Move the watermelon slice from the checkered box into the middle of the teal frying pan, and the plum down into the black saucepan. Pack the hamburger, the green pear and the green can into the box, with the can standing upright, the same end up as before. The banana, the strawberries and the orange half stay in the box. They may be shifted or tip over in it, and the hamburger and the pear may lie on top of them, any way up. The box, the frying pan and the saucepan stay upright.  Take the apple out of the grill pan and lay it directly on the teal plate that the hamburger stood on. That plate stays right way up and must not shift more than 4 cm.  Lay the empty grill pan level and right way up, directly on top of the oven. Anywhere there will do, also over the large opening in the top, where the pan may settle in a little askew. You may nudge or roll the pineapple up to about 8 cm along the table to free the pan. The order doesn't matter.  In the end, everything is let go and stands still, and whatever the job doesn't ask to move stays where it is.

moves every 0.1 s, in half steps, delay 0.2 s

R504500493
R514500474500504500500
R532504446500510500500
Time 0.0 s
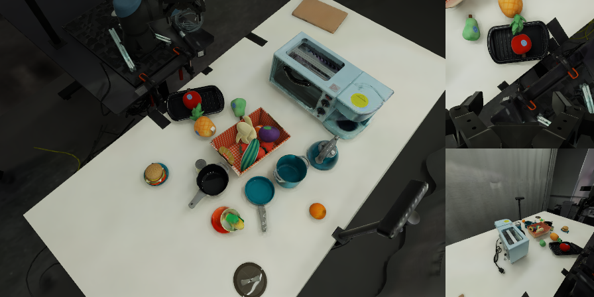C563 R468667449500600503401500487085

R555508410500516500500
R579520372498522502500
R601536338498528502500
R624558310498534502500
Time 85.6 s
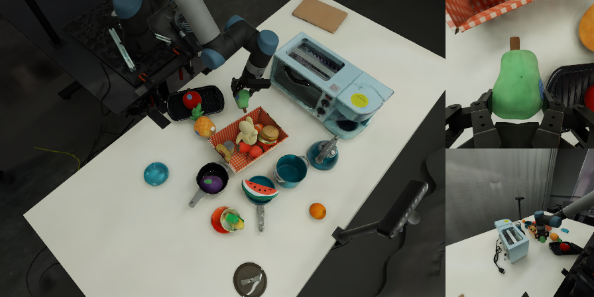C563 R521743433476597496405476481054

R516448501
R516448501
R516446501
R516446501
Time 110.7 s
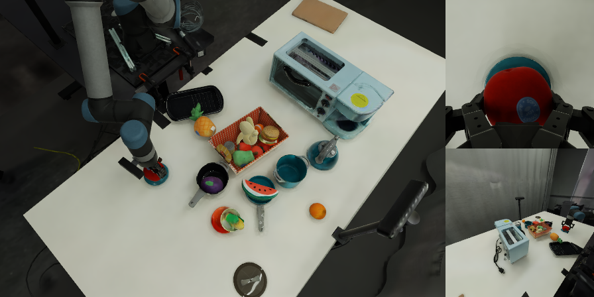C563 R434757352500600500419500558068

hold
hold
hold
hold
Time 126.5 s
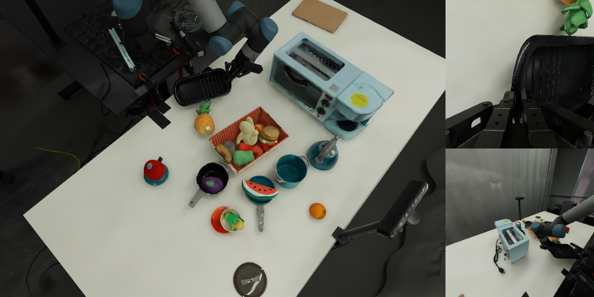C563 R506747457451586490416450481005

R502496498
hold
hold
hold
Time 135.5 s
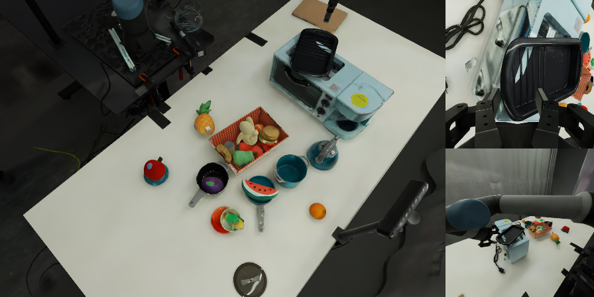C563 R604696491477580445469440426060

R503454513500500500511
R504462511500500500511
R502474509
R501484506
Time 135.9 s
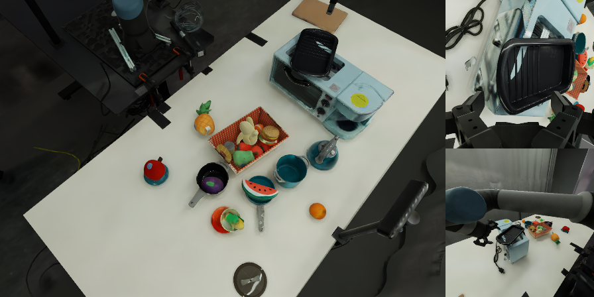C563 R604689492477580445469440426085

R501494506
R501498504
R501502504
R501502504
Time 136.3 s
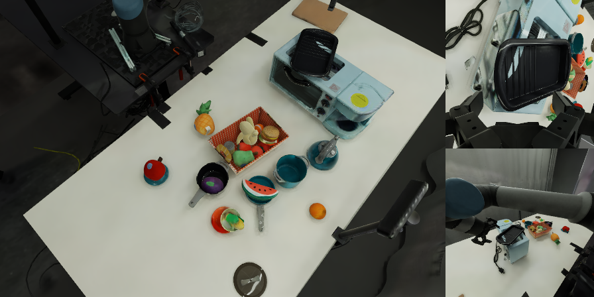C563 R605688492477580445469440426085

R499504504
R499502504
hold
hold
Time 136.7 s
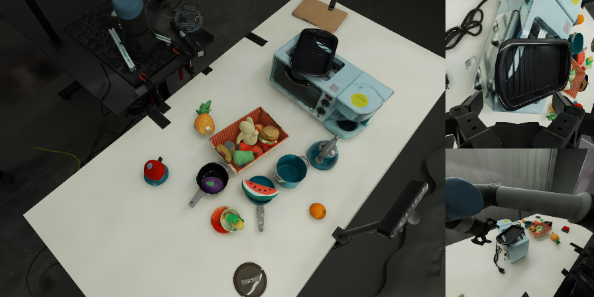C563 R605688493477580445469440426085

hold
hold
hold
hold
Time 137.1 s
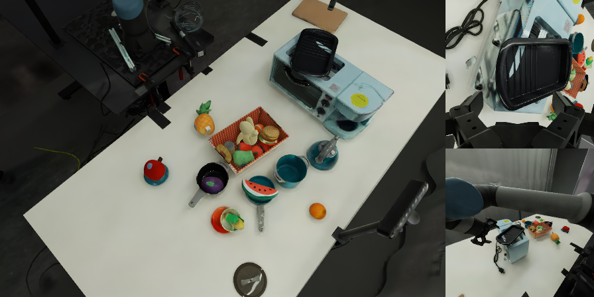C563 R605688493477580445469440426085

hold
hold
hold
hold
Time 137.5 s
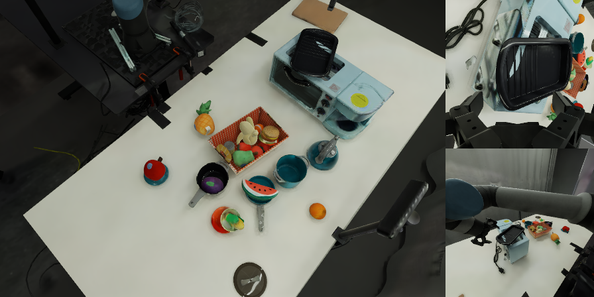C563 R605688493477580445469440426085

hold
hold
hold
hold
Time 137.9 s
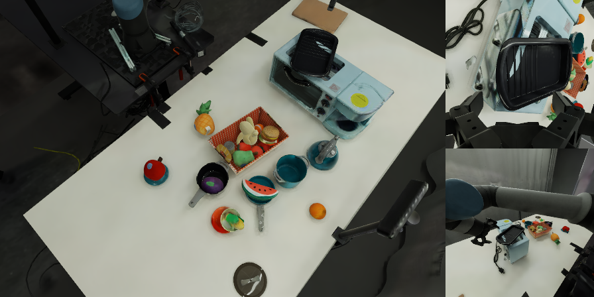C563 R605688493477580445469440426085

done
